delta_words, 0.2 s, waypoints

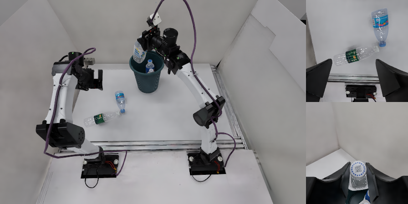R -55 400 617, -71 -9 70, 71 -9 70, 29. L -333 596 452, -4 87 48, 100 3 4, 90. Camera 854, 0 86 52, 100 -1 0

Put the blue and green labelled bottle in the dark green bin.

R left 10 down 70 away 30 tipnear 8 cw 1 tipright 6 close 7 L right 10 down 20 near 10 tipnear 2 cw 18 tipleft 14 open 1
